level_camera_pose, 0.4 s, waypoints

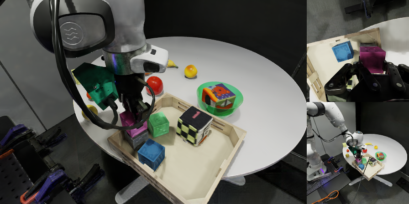R -62 354 331, 0 100 0, -59 0 81, 48. Camera 461, -2 66 75, 100 2 0
R484588333500600500441500581048

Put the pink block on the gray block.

R485591333500600500441500581009
